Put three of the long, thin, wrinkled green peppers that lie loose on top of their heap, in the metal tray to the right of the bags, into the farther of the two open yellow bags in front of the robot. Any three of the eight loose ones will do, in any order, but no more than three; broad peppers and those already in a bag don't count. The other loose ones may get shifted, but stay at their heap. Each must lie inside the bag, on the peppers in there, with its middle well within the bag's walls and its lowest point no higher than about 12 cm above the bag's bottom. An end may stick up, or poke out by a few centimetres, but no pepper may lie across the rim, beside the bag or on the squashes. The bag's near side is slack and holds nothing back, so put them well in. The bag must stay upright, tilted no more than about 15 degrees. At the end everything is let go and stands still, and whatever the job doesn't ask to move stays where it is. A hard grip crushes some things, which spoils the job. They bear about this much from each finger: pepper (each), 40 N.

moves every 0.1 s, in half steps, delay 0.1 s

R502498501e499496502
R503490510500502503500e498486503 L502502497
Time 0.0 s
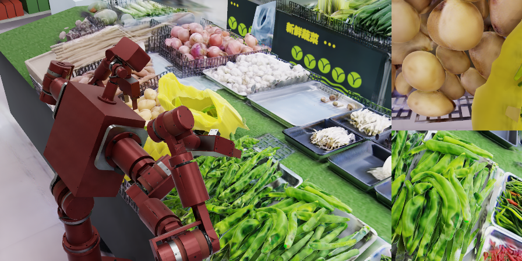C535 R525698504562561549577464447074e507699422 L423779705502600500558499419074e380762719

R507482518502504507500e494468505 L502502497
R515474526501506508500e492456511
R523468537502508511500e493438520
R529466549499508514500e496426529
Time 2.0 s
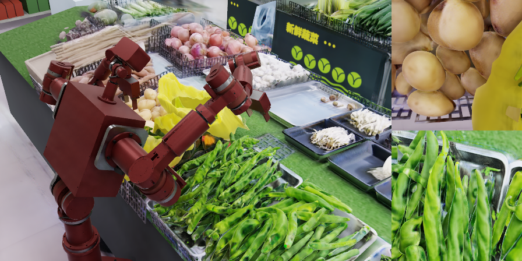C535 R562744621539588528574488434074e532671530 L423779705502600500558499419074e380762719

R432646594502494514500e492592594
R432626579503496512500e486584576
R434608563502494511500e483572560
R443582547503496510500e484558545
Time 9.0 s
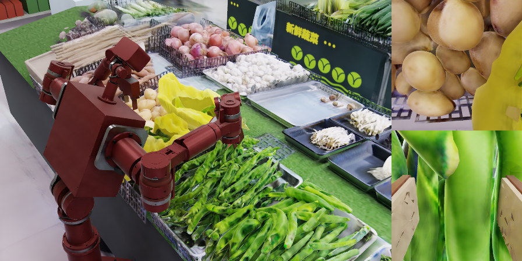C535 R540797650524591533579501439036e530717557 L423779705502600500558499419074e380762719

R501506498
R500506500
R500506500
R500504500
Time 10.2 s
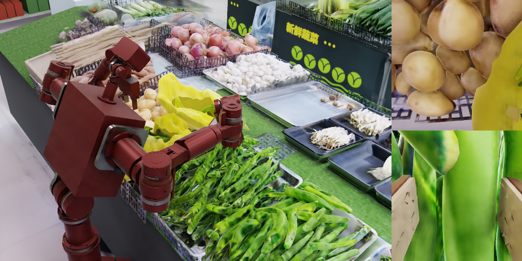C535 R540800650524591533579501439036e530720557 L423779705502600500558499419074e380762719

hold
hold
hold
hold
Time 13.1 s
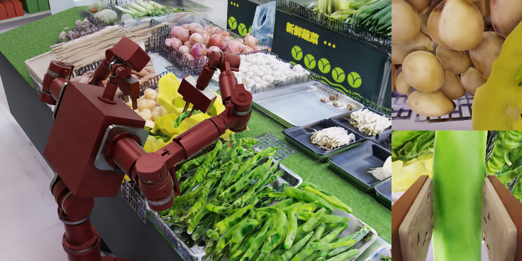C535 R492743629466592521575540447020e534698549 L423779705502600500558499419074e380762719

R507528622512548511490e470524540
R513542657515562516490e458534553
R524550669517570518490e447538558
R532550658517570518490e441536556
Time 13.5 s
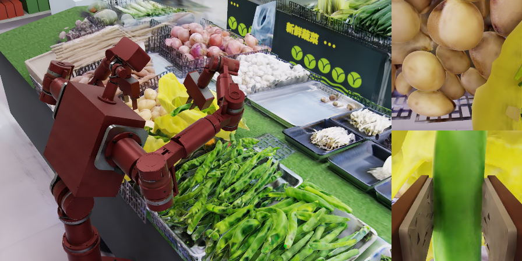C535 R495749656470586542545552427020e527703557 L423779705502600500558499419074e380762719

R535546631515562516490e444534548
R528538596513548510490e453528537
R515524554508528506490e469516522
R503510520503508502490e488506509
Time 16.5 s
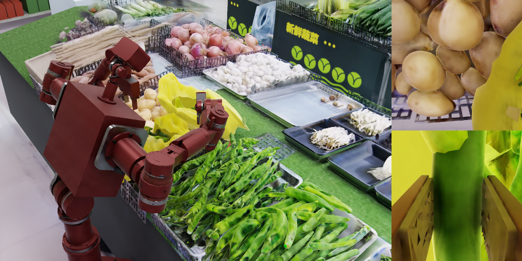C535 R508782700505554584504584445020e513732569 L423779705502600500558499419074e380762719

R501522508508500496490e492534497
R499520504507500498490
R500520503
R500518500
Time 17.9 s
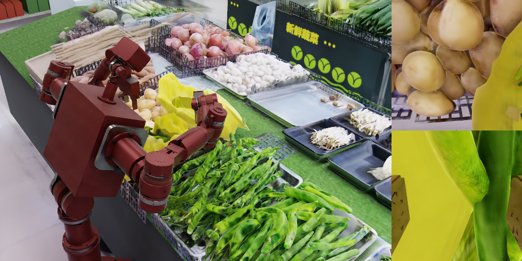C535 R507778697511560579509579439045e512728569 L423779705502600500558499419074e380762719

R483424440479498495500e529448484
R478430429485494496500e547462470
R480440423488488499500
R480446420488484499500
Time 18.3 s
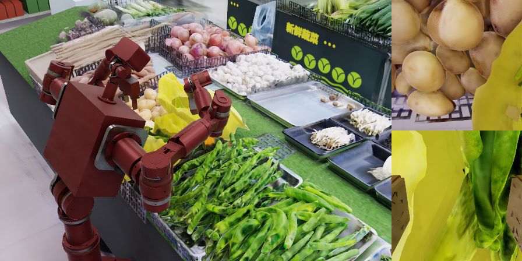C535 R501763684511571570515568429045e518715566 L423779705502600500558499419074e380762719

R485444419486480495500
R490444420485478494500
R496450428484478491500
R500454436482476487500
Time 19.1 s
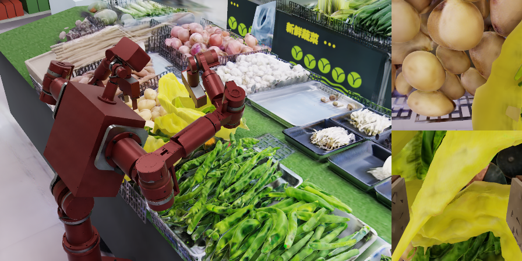C535 R500743653502586552548544424045e529698554 L423779705502600500558499419074e380762719

R508476466489488492500
R502494494
hold
hold
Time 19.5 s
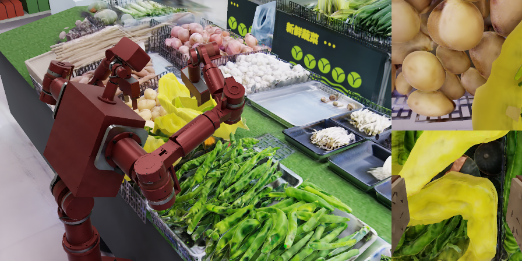C535 R501738646504589546556536426045e531694551 L423779705502600500558499419074e380762719

R538524493499498494500e518512486
R628588465495492476500e557536450
R706662417484486461500e591564408
R726706366475480457500e595578382
R682698346471478466500e577570380
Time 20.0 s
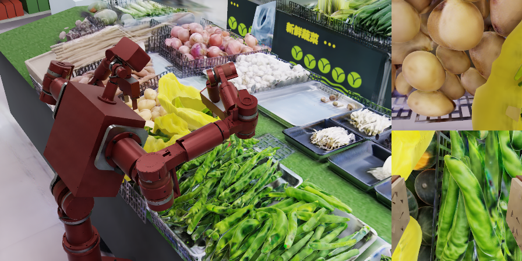C535 R532762634518590540568518429045e542701540 L423779705502600500558499419074e380762719

R607636380477484481500e545548416
R539554447492494494500e516520465
R506508492
hold
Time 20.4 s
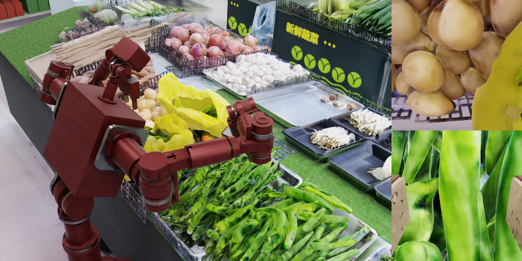C535 R552786614527592530575500434045e551711524 L423779705502600500558499419074e380762719

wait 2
R500512500500498500500
R501522498498496499500
R500524497498494499500
R500524497
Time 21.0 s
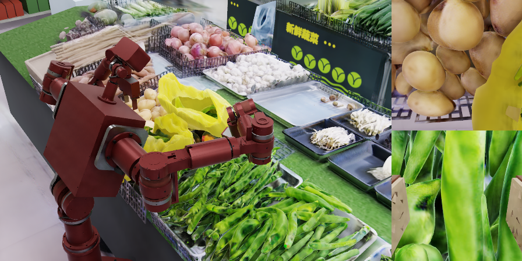C535 R552788614526591531577500436045e551712524 L423779705502600500558499419074e380762719

R500526500500496500500
R500526500
R500526500
R500524500
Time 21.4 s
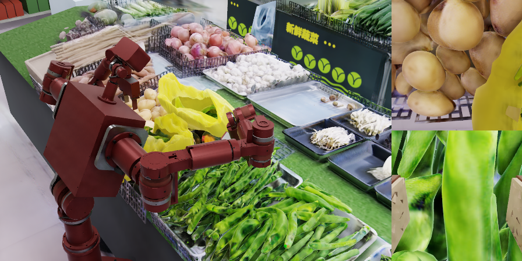C535 R552793615525591532579499438045e552715524 L423779705502600500558499419074e380762719

R500524500
R498526499
R498526499
R500526500
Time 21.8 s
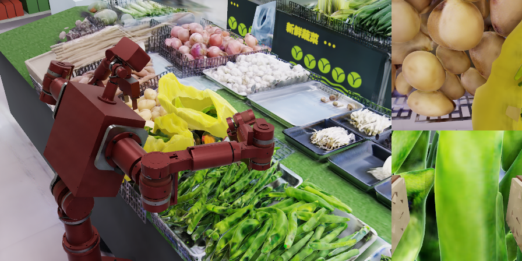C535 R552799614526591532579499439045e552718524 L423779705502600500558499419074e380762719

R500514500499500502492
R500502500499500502492
R500500500500500500484
R500500500500500500484
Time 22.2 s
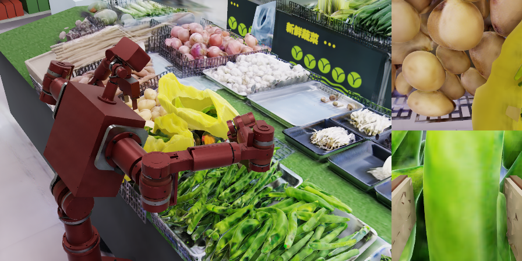C535 R553801614526592531579499438036e552719524 L423779705502600500558499419074e380762719

R500500500500500500484
R500500500500500500484
R500500500500500500484
R500500500500500500492
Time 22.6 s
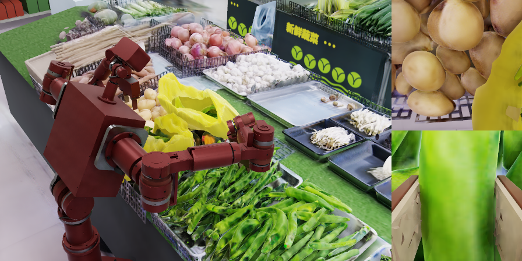C535 R553801614526592531579499438028e552719524 L423779705502600500558499419074e380762719

R500500500500500500492
R494456495500500500492
R489410492
R464410481501504506490
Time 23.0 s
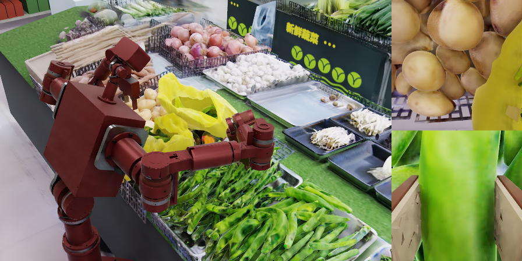C535 R551796614525592531579499439028e552716524 L423779705502600500558499419074e380762719

R438426469502508511490
R427434468502510514490
R421438469501510516490
R416442475500510517490
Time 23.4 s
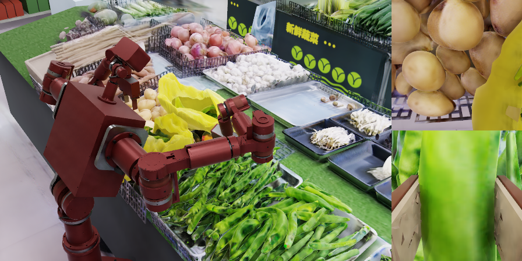C535 R537780608519593531575507434028e552707521 L423779705502600500558499419074e380762719

R414442481500508520490
R417440501501502526490
R418438519501500528490
R423438537500492530490
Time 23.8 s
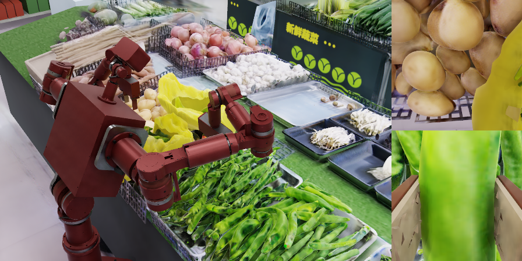C535 R519767606503595530569520431028e550702522 L423779705502600500558499419074e380762719

R429440549500484530490
R432442554501480528490
R436444560500476527490
R441446566501476526490
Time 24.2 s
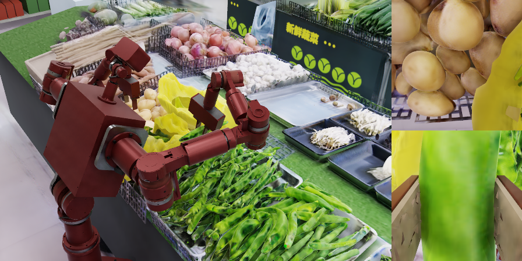C535 R504753617479593530571535439028e546702532 L423779705502600500558499419074e380762719

R442444571502476524490
R450442575501478523490
R459442579499482522490
R473468543499490512490
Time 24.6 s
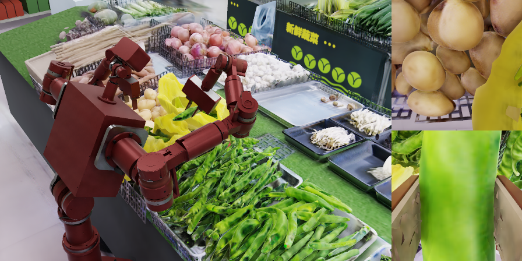C535 R493740635456587524573550453028e536702549 L423779705502600500558499419074e380762719

R491494508
hold
hold
R502504517502508501490e496502505
R506518559501528506490e485510516
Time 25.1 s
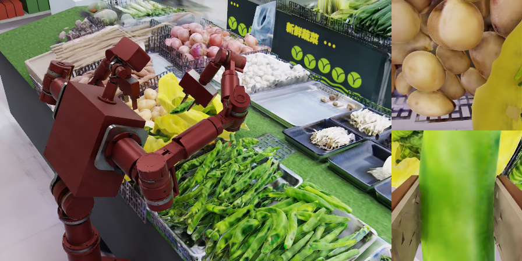C535 R490739637455586524572551453028e529702555 L423779705502600500558499419074e380762719

R513534607500552510490e469516535
R521546635500568513490e458522543
R532556641502574514490e450526547
R540558634505574514490e448526543
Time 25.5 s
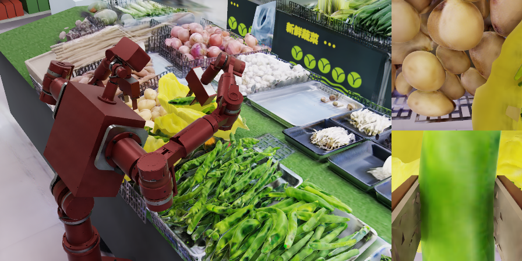C535 R495746660462582542542557429028e524705561 L423779705502600500558499419074e380762719

R541554613506566512490e450524537
R536542582507550508490e460518527
R521526545504530505490e475510517
R505510516502510501490e490504507
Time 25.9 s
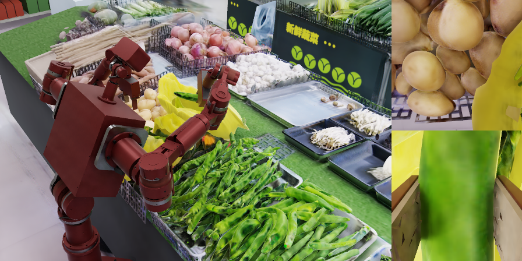C535 R503757682478578559503561421028e515709568 L423779705502600500558499419074e380762719

hold
hold
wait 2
R501510506501502498490
R500518510505502496490
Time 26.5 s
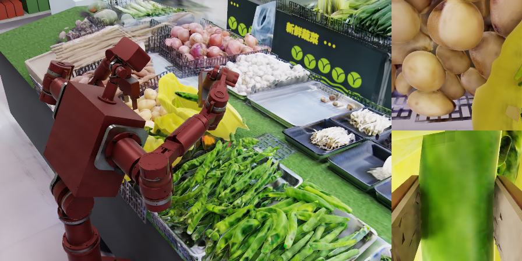C535 R504758683481577561500562421028e514711569 L423779705502600500558499419074e380762719

R499520512506502495490
R502524511505504494490
R499522512505504494490
R500522510505504494490
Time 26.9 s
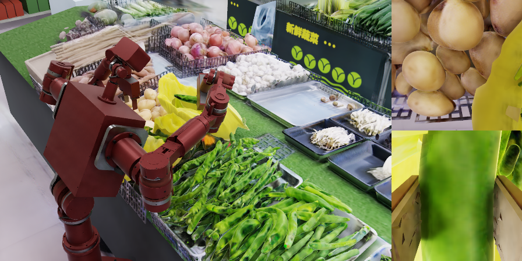C535 R503762686485575564501565424028e514713568 L423779705502600500558499419074e380762719

R500524510505502494490
R502522511505502494490
R503524510506504492490
R501524508506504492490e508526496
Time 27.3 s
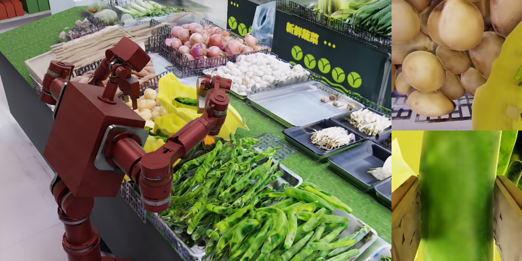C535 R504767688490573567503568426028e515716568 L423779705502600500558499419074e380762719

R502524507505502494490e505526496
R505524506505502494490
R505524506505504494490
R505524506506504492490
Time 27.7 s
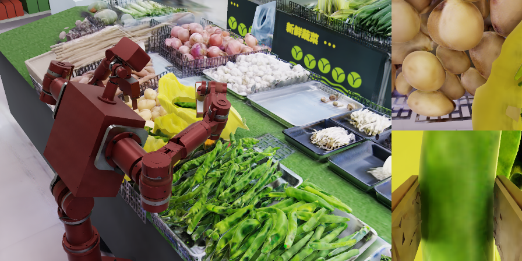C535 R504772690496571570505570429028e516720568 L423779705502600500558499419074e380762719

R505524504506502492490
R505524504505502494490
R508524503505502494490
R508524503505502494490
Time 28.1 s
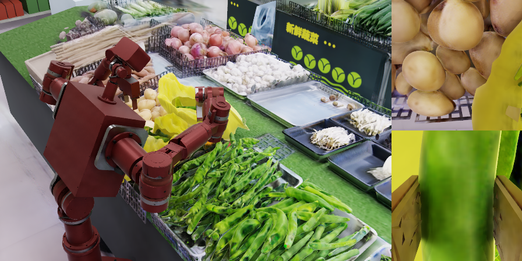C535 R506778691502568574508573432028e517723567 L423779705502600500558499419074e380762719

R508524503505504494490
R507524500503502492490e502526497
R508524499503502492490e504528495
R507526500505504494490
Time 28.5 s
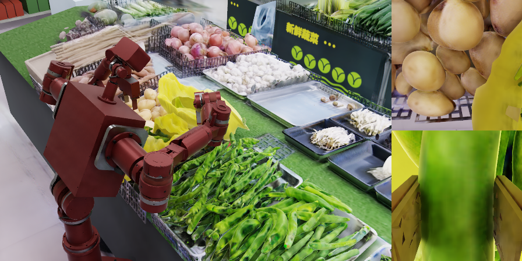C535 R508783691506566575510575434028e517726567 L423779705502600500558499419074e380762719

R506522502506502495490
R500518503505500496490
R499518502
R499518502
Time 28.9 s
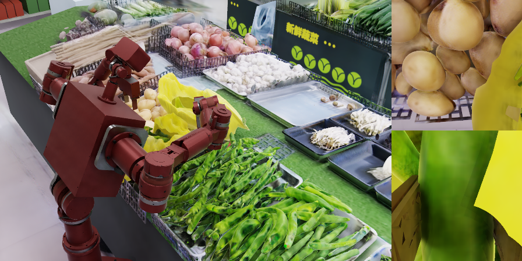C535 R509787692510562578511577437028e517730566 L423779705502600500558499419074e380762719

R499510502500500500517
R500504500500500500517e500514497
R500500500500498500505e502512497
hold
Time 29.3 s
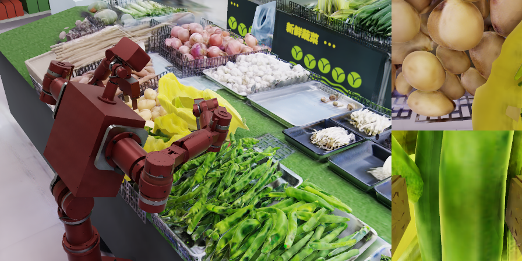C535 R509788692510562578512577438045e517732566 L423779705502600500558499419074e380762719

hold
hold
R492462487492504497500
R486424475485506496500
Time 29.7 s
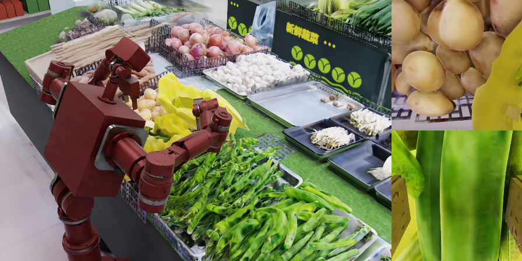C535 R509788691510563577511576436045e517730566 L423779705502600500558499419074e380762719

R486412465485504496500
R482414457487502498500
R479424447490496500500
R476430438493492500500
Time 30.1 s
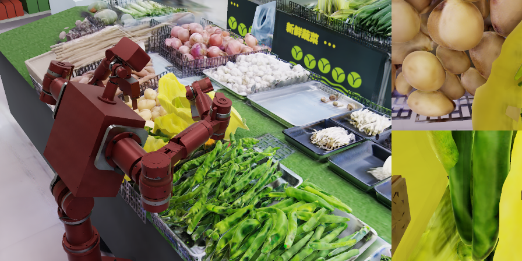C535 R504770683513571570512569428045e520717565 L423779705502600500558499419074e380762719

R481436431493488500500
R482438427494484498500e545470459
R486442432491480496500e535472463
R490442436486476492500
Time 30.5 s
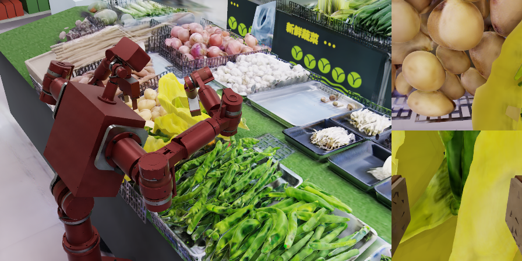C535 R499757668506574566520564426045e528708558 L423779705502600500558499419074e380762719

R497448443484476488500
R504456451484476488500
R507460453482478487500
R509462454482478487500
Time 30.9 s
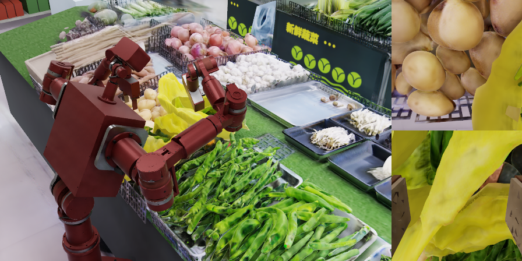C535 R499747656502582557539552424045e531700553 L423779705502600500558499419074e380762719

R511462456482478487500
R513462455482478487500
R506478475490488493500
R502494494
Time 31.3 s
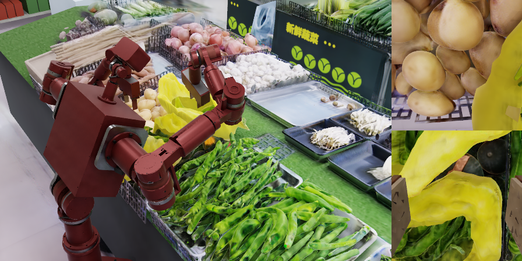C535 R501739647502589546556537426045e530693552 L423779705502600500558499419074e380762719

hold
hold
R511528498498496493500e506510499
R541602488491486476500e516536499
R564674470481474461500e524560498
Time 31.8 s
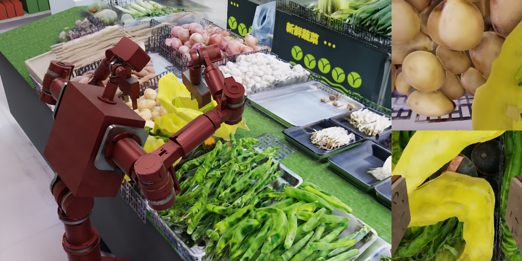C535 R504744646505589544559533426045e531695551 L423779705502600500558499419074e380762719

R566706452477466458500e525574496
R551688441477464463500e522568494
R526622455485474476500e514546495
R509548482494490491500e503518500
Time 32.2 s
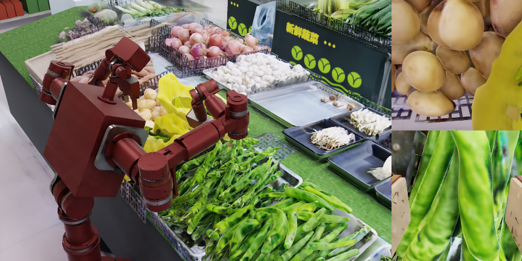C535 R516783636522592534580503440045e535707550 L423779705502600500558499419074e380762719

R502508497
R500500500
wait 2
R501510498
R502522497497498500500
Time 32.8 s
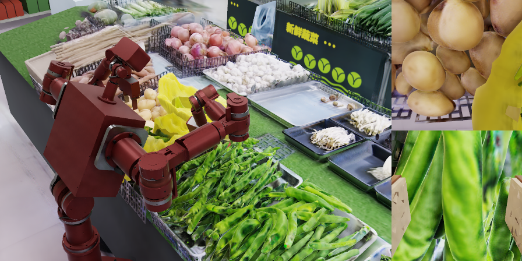C535 R517786635523591533582500443045e536709550 L423779705502600500558499419074e380762719

R504524498498496499500
R502526497
R502526497500498500500
R501526498
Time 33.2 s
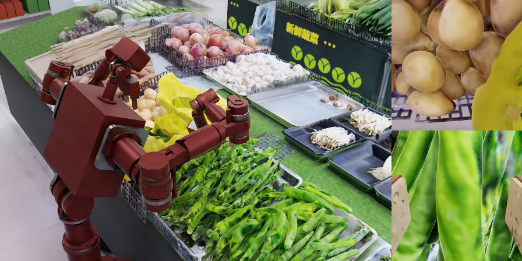C535 R517791634523591533583499444045e536712550 L423779705502600500558499419074e380762719

R500526500
R500526500
R500526500
R500526500
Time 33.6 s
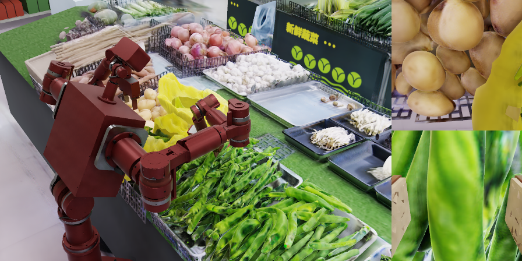C535 R518797634523591533584499445045e537715550 L423779705502600500558499419074e380762719

R500526500
R498526499
R498514499499500502492
R500502500499500502492
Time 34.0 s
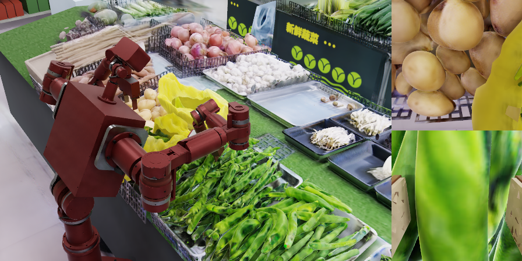C535 R518802634523591533583499445042e537718550 L423779705502600500558499419074e380762719

R500500500500500500484
R500500500500498500484
R500500500500500500484
R500500500500500500484
